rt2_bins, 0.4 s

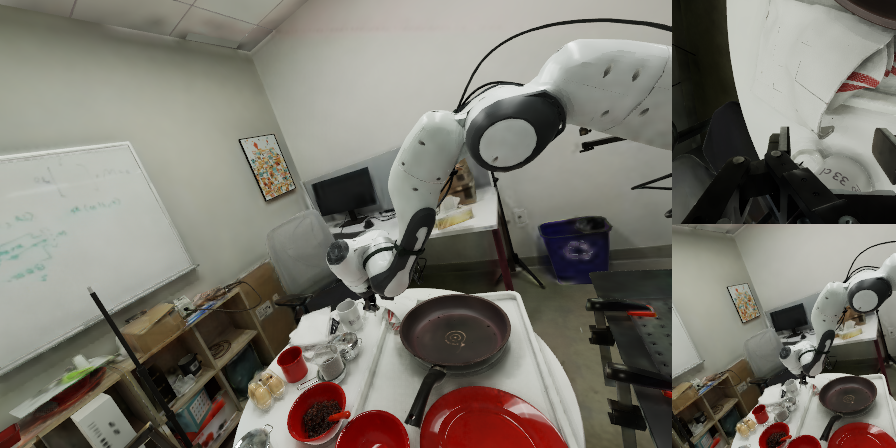R 754 -69 145, 21 -57 -80, -11 79 -60, 63. Camera 260 602 626, 62 -76 -21, -77 -53 -35

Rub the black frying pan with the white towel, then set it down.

0 128 128 128 128 127 128 70
